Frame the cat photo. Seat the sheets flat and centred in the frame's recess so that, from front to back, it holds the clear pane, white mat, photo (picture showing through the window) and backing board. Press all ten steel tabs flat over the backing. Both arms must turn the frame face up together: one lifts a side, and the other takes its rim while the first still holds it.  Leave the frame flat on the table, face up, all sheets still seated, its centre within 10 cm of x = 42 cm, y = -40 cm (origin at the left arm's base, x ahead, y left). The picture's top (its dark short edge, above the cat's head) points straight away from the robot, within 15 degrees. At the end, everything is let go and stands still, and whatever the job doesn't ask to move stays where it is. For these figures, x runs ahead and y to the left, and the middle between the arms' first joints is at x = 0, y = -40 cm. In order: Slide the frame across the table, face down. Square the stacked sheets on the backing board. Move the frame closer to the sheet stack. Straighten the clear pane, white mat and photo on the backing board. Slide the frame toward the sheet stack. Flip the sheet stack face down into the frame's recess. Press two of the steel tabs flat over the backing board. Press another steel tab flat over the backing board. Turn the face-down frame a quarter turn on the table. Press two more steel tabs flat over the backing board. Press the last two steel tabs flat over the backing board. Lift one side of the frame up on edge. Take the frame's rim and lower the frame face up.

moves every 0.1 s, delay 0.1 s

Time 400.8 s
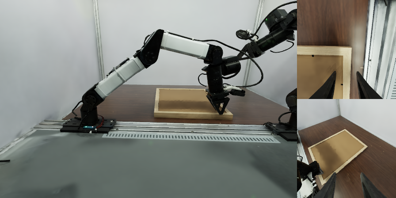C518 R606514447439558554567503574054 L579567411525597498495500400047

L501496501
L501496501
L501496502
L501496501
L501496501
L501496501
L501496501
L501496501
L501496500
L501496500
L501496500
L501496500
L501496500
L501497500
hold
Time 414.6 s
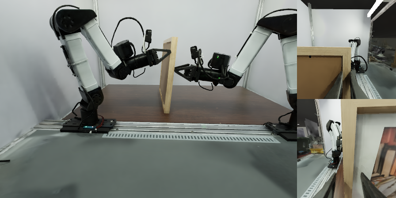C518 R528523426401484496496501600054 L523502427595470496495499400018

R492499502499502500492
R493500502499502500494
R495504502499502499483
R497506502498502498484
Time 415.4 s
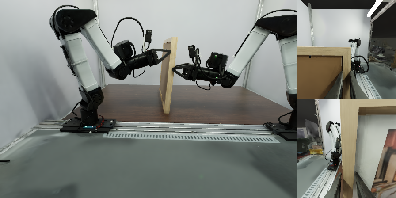C518 R526522426402483497496501600031 L523502427595470496495498400018

R499503500499501499481
R499502500499501499481
R500501499500500499487
R500502498500499499487
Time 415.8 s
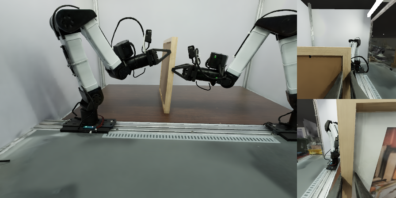C518 R526522427401484498498501600026 L523502427595470496495498400018

R500502498500499499487
R500502498
R500501498
R500501498
R500502498
R500502498
R500501499
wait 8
L500501500500500501523
L500501500500500501523
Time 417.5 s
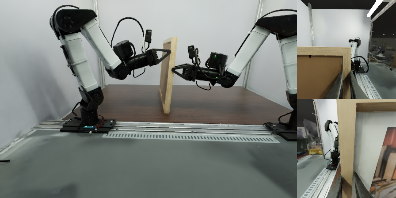C518 R525522427401484498498501600026 L523502427595470496495497400020

L500501500501500501519
L501501504502497501500
L502502504502497501500
L502502504502497501500
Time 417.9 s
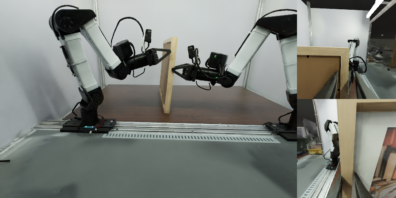C518 R526522427401484498498501600026 L523502426595470494493496400039

L487500507502498508500
L473498509503498515500
L474497508502499514500
L472494501502499513500
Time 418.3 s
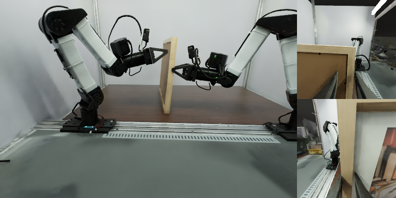C518 R526523427401484498498501600026 L516500431597477504504497400039

L476500502499497515500
L471501511497491515500
L465491514499487512500
L466490514498486511500
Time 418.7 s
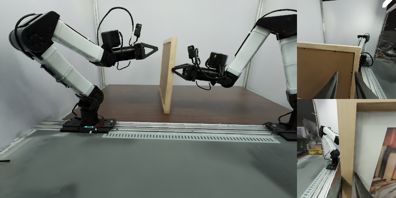C518 R526523427401484498498501600026 L506498435598487517517496402039

L467494516496485512500
R496501499500500498490 L467495517496485512500
R492500499500500496490 L466492517497484511500
R485500499500500492490 L466490517497483511500
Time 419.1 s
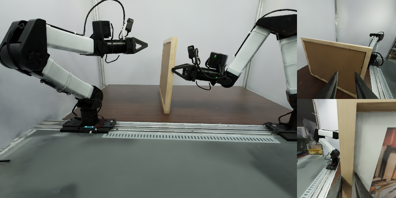C518 R525523427401485498498501600026 L494496442592499539538494408039

R479500499500500489490 L466489517498483510500
R471500499500500485490 L466488516498483510500
R465499499500500481490 L466488516499483510500
R461500500500500478490 L466488515499483509500
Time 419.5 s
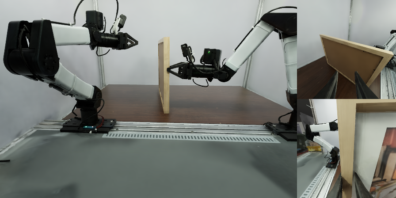C518 R517522427400498498498502600026 L482493450580510560560494420039

R461501500501501477490 L467488515500483508500
R462502500501501477490 L467491516499483506500
R462503502501502478490 L467491516499482505500
R464504506502503479490 L466490516500482504500
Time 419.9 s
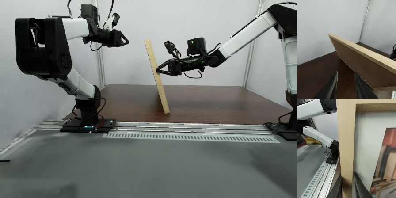C518 R505524425403523495496503600026 L469494455562519576578495437039

R467504508502503480490 L466488516501481503500
R479505510502503480490 L466487516502480503500
R488506513502504481490 L466486517502480503500
R503508517502505481490 L465485518503480503500
